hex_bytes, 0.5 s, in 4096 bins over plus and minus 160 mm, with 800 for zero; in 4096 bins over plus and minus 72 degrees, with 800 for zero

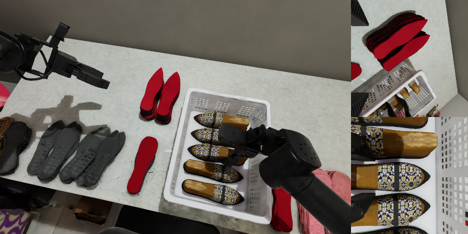R 192 746 205, -29 95 6, 21 1 98, 59. L -233 555 406, 74 68 2, 48 -50 -72, 108. Camera 801, 0 90 44, 100 0 0

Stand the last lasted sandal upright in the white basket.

8607FE6D8800800800733800800800800800800000
